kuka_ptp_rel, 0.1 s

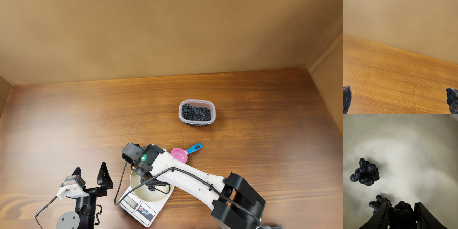R joints 54 113 86 -66 0 59, 213 44 92, -2 -2 -100, -10 -99 2, 21. L joints 4 2 2 -5 2 -14, 246 258 195, 100 3 -8, 5 -97 25, 88. Camera 71 -4 865, 47 -2 -88, -7 -100 -1

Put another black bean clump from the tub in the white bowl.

R: PTP_REL {A1 0.00, A2 0.09, A3 0.09, A4 -0.04, A5 -0.01, A6 0.00}
R: GRIP(19.6)
